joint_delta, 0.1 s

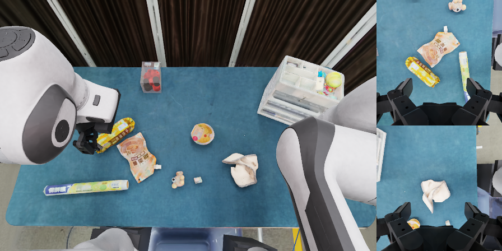R joints -14 -41 11 -154 9 112 37, 325 -253 305, -3 1 -100, -100 1 3, 85. L joints 8 -42 -6 -153 -4 111 49, 329 256 326, 1 1 -100, -100 -1 -1, 85. Camera 162 7 861, 36 4 -93, 12 -99 0

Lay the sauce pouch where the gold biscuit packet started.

done
